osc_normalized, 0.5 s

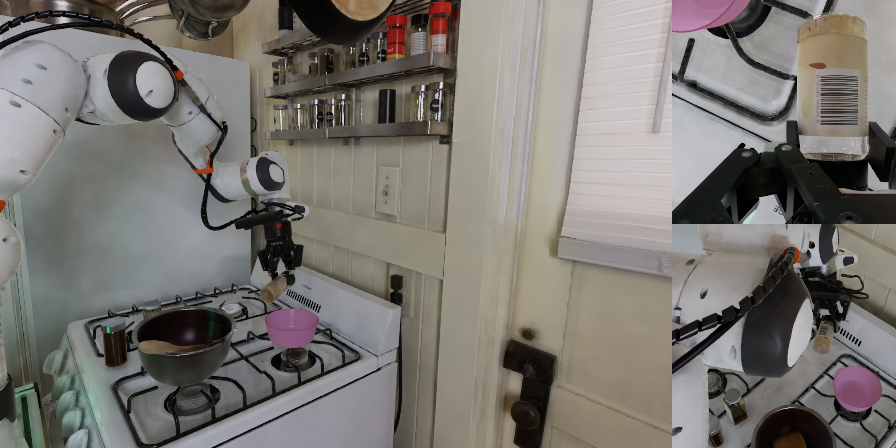R 617 200 125, -8 -31 -95, -35 90 -26, 45. Camera 77 -646 463, 64 75 -18, 76 -64 2

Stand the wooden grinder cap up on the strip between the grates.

[-0.001, 0.000, -0.003, 0.002, 0.006, 0.000, 0.87]
